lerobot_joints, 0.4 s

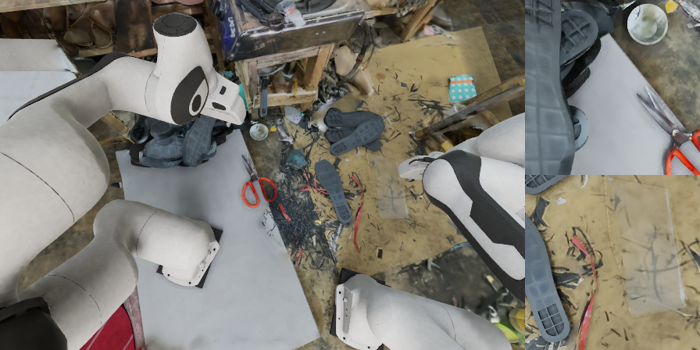R joints 2 -35 0 -158 -1 125 37, 344 -302 347, 2 -1 -100, 17 -98 1, 78. L joints 0 -38 -1 -158 0 121 46, 335 309 368, 1 0 -100, -1 -100 0, 78. Camera 41 66 922, 30 10 -95, 30 -95 0
{"right_j1.pos": 2.1, "right_j2.pos": -34.7, "right_j3.pos": -0.5, "right_j4.pos": -158.4, "right_j5.pos": -1.3, "right_j6.pos": 124.5, "right_j7.pos": 37.4, "right_grip.pos": 100, "left_j1.pos": 0.3, "left_j2.pos": -37.7, "left_j3.pos": -0.7, "left_j4.pos": -158.2, "left_j5.pos": 0.0, "left_j6.pos": 121.1, "left_j7.pos": 45.5, "left_grip.pos": 100}

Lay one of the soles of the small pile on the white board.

{"right_j1.pos": 7.0, "right_j2.pos": -26.3, "right_j3.pos": -2.6, "right_j4.pos": -155.1, "right_j5.pos": -1.4, "right_j6.pos": 132.1, "right_j7.pos": 24.5, "right_grip.pos": 100, "left_j1.pos": 0.3, "left_j2.pos": -37.7, "left_j3.pos": -0.7, "left_j4.pos": -158.2, "left_j5.pos": 0.0, "left_j6.pos": 121.1, "left_j7.pos": 45.5, "left_grip.pos": 100}
